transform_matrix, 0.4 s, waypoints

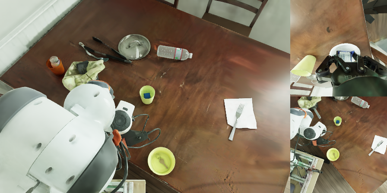R 184 329 44, -13 28 -95, -90 -43 -1, 57. Camera 317 -4 1011, -1 45 -89, 100 1 -1
matrix: 0.416 -0.900 -0.127 0.184 -0.855 -0.435 0.283 0.329 -0.310 -0.009 -0.951 0.044; gripper: 0.057

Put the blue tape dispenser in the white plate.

matrix: 0.415 -0.901 -0.128 0.183 -0.855 -0.434 0.283 0.327 -0.311 -0.008 -0.950 0.045; gripper: 0.023
